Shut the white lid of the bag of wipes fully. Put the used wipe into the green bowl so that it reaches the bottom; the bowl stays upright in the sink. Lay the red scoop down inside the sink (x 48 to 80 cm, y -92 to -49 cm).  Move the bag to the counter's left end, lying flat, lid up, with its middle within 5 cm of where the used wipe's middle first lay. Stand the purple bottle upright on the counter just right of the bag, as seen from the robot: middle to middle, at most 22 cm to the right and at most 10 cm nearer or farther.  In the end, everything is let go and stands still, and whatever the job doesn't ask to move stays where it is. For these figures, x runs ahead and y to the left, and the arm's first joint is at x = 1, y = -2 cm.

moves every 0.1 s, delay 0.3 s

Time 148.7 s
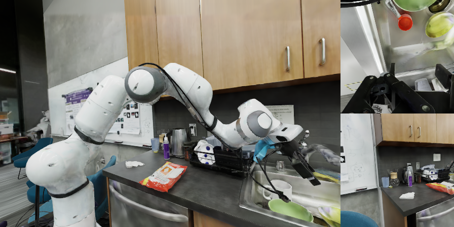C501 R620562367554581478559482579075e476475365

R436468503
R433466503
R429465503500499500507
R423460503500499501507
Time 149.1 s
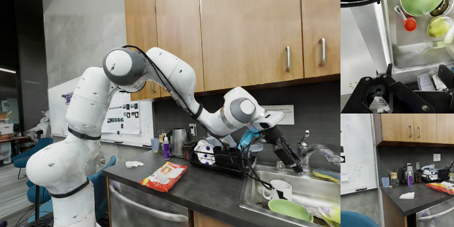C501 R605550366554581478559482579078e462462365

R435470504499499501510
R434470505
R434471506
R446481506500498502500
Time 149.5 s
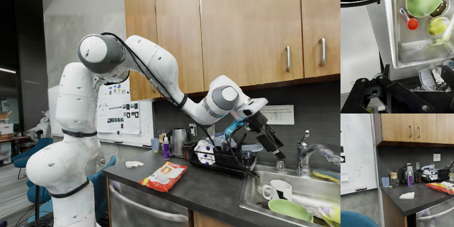C501 R594540365555581478559481578086e448455364

R459490506
R472500506
R480507506499498503500
R485508506499498503500
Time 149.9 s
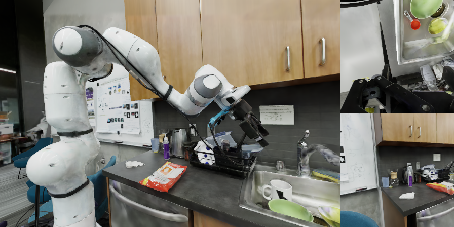C501 R580529365555580478560481578089e434450363

R488505506
R492501503
R495498501
R498498499
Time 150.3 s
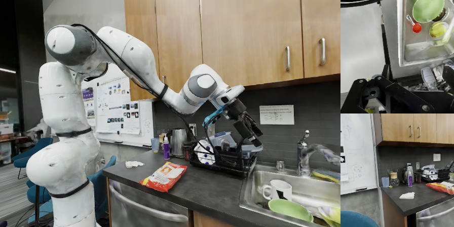C501 R576531366554581478559482579089e430449363

hold
hold
R502501499
R502501500
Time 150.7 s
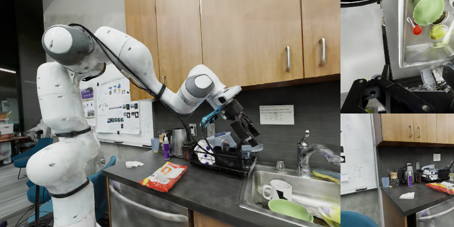C501 R574530366554582478559483579089e428449363

R502501500
R502501500
R502501500
R502501500
R502501500
R501501505e502500500
R498503520502499501500e501500502
R493506544504497502500e500500503
R484510572506495504500e498500505
R472514597507494506500e497500507
R458517616508493507500e494499507
R442518628509492509500e492499507
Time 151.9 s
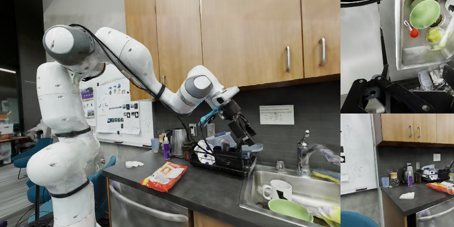C501 R573532376553583482556482581089e428449364

R454512590506495507500e493499504
R442512591506494508500e491499503
R425513597506493510500e489499502
R398516614506491513500e486499502
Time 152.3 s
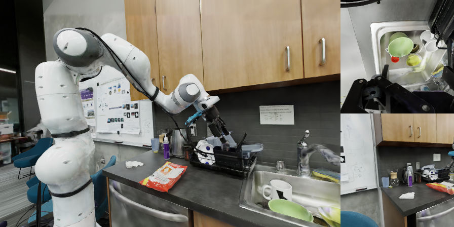C501 R561537409547588492550481584089e427449366

R418511583504494510500e487499500
R405510579503493510500e486498498
R391511573502493512500e486498496
R366514577501491514500e485498496
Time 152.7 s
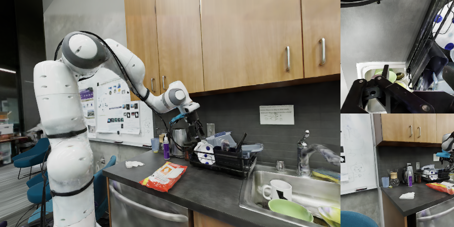C501 R538542442537593502543482588089e426449369

R398509553501494510500e488499495
R393508543500493510500e489499493
R389508532498493511500e490499492
R373508528497492512500e490499492
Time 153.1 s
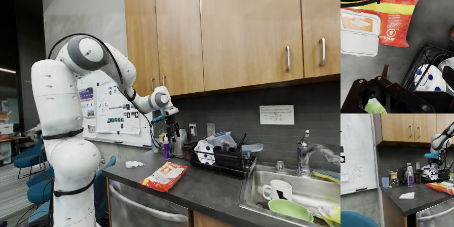C501 R498547470522597506534486593089e422448370

R371507520496492511500e491499491
R383505509495493510500e493499490
R403504499495494508500e495499490
R429502494496496506500e497499491
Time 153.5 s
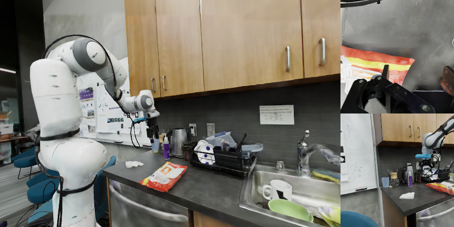C501 R461551481509600505524493597089e419448370

R457501493498499504500e499499492
R481499493e500499493
R496498494500503501500
R501497495500504500500
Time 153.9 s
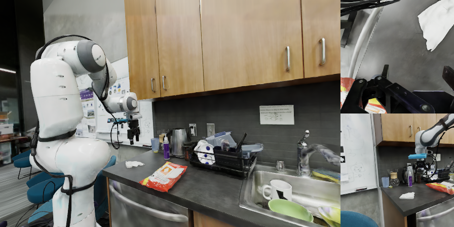C501 R433552482501600500515500599089e417448369

R502497495500503500500
R501497496500503500500
R501497496501503500500
R501498497501503500500
R500498497
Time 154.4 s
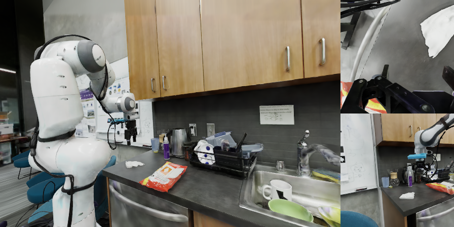C501 R431553481500600499515501599089e417448368

hold
hold
hold
R501501501
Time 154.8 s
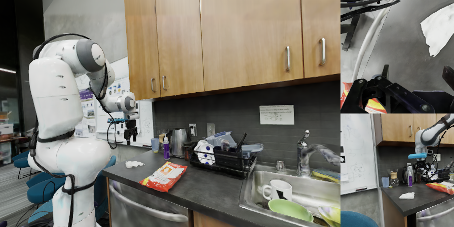C501 R432552480500600500517500598089e417448367

R501501502
R501501502
R501501502
R501501502
R501501502
R502513511
R503524521
R503525521
R503531526
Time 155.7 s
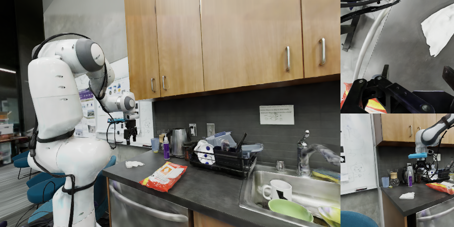C501 R431552480500600500518500598089e417448368

R504533531
R504535536
R504538540
R504539541
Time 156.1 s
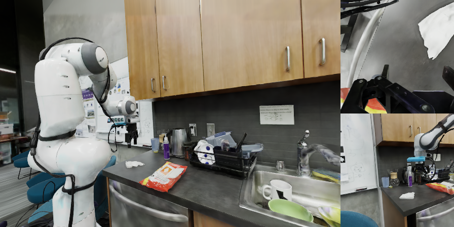C501 R432560484500600501518499598089e418449375

R505540542
R505540541
R505541541
R504539539
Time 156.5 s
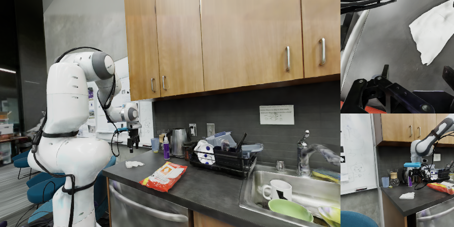C501 R432571493500600500518500598089e420452387

R503540531
R503537523
R503531516
R502525512
